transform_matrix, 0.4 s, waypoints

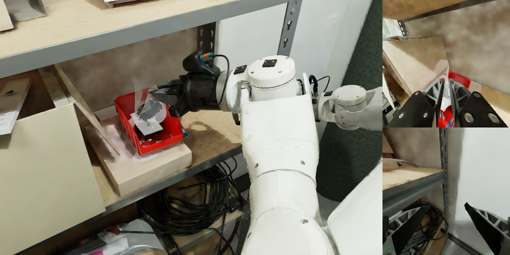R 354 -241 -48, 94 -1 -33, -1 -100 -2, 78. L 494 105 178, 95 4 -32, 4 -100 0, 8. Camera 159 566 599, 35 -65 -68, -88 -48 0
right matrix: 0.331 -0.012 0.944 0.354 -0.020 -1.000 -0.006 -0.241 0.943 -0.017 -0.331 -0.048; gripper: 0.078
left matrix: 0.321 0.042 0.946 0.494 0.015 -0.999 0.039 0.105 0.947 0.002 -0.321 0.178; gripper: 0.008

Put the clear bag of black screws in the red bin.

left matrix: 0.320 0.043 0.946 0.494 0.016 -0.999 0.040 0.107 0.947 0.002 -0.321 0.175; gripper: 0.000
